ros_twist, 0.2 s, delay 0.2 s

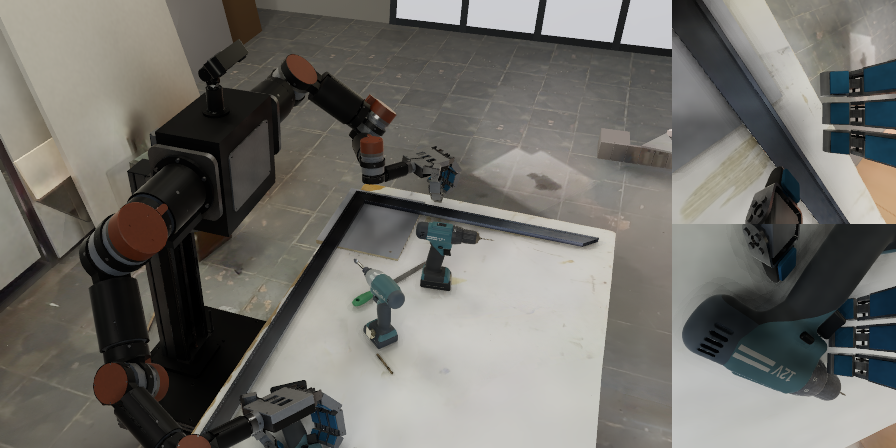R 447 -568 24, 31 -24 -92, -82 -55 -13, 57, tips -100 -59 140, -112 -131 143, -85 -146 140, -57 -161 136. L 528 466 82, 2 3 -100, 8 100 4, 40, tips -101 63 137, -101 119 137, -74 133 134, -43 141 126. Camera 871 -1475 1294, -28 78 -56, 94 34 0

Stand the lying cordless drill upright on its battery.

right_twist: {linear: {x: -0.001, y: 0.000, z: -0.003}, angular: {x: 0.00, y: 0.01, z: 0.00}}
right_gripper: {position: 0.017}
right_thumb: {thumb_x: -0.004, thumb_y: 0.012, thumb_z: 0.006}
right_index: {index_x: 0.008, index_y: 0.012, index_z: -0.006}
right_middle: {middle_x: 0.008, middle_y: 0.012, middle_z: -0.007}
right_ring: {ring_x: 0.061, ring_y: 0.116, ring_z: -0.124}
left_twist: {linear: {x: 0.000, y: 0.000, z: 0.000}, angular: {x: 0.00, y: 0.00, z: 0.00}}
left_gripper: {position: 0.043}
left_thumb: {thumb_x: 0.000, thumb_y: 0.000, thumb_z: 0.000}
left_index: {index_x: 0.000, index_y: 0.000, index_z: 0.000}
left_middle: {middle_x: 0.000, middle_y: 0.000, middle_z: 0.000}
left_ring: {ring_x: 0.000, ring_y: 0.000, ring_z: 0.000}
